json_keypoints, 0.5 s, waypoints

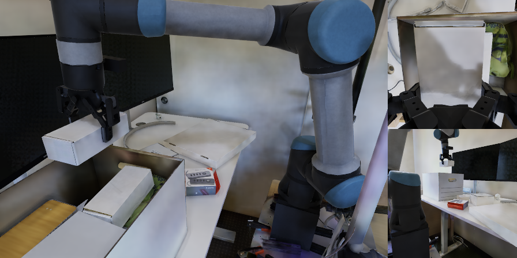R 457 470 367, 9 0 -100, -99 -9 -9, 76. Camera 47 796 588, 40 -82 -41, -90 -44 0
{"arm": {"points": [446.3, 469.7, 486.2, 505.0, 474.0, 371.2, 410.0, 465.5, 362.3]}}

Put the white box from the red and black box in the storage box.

{"arm": {"points": [495.2, 621.7, 440.8, 553.9, 625.9, 325.8, 459.0, 617.4, 316.9]}}
